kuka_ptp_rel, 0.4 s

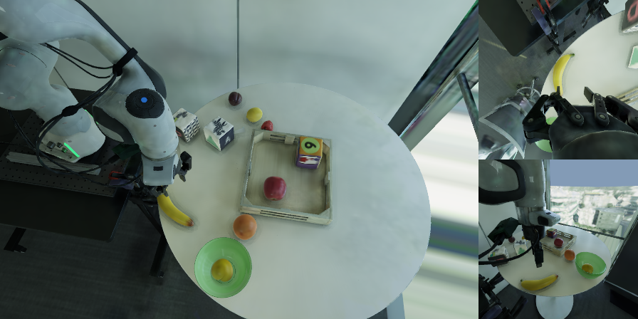R joints 9 -2 -31 -151 -5 147 17, 395 -158 130, -4 -2 -100, 54 84 -3, 63. Camera 638 -479 874, -8 51 -86, 99 17 1

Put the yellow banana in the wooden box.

PTP_REL {A1 -2.45, A2 -1.95, A3 -0.28, A4 -1.95, A5 -2.05, A6 0.25, A7 3.84}
GRIP(62.8)
